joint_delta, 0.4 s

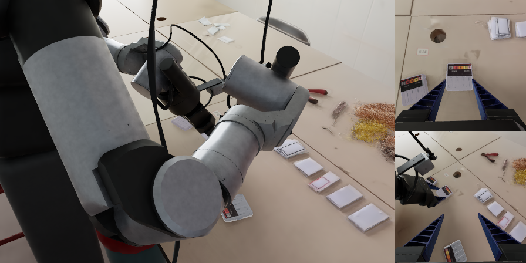R joints -14 -48 14 -114 -66 61 -116, 390 -156 135, 40 58 -71, 81 -59 -2, 87. L joints -36 13 -58 -94 -3 84 19, 381 -1 28, 57 0 -82, 0 -100 0, 66. Camera -47 -659 623, 40 69 -60, 87 -50 0

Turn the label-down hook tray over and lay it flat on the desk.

R503496501496500497490501 L485508484502513502480485
